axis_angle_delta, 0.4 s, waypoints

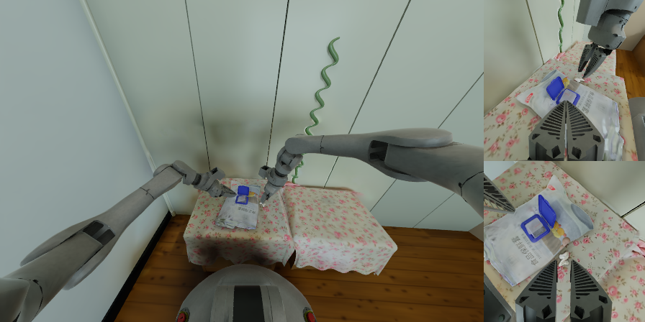R 573 -115 49, 18 17 -97, 68 -73 0, 33. L 583 61 80, 26 -68 -69, -93 -36 0, 0. Base. Camera 41 25 655, 84 -1 -54, 0 -100 1

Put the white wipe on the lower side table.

right position: -0.6 -0.5 -0.7; rotation: -0.52 0.85 -0.08 0.9; gripper: 3.3
left position: -0.6 3.1 -1.9; rotation: 0.46 0.89 0.07 1.0
base: 0.0 0.0 0.0
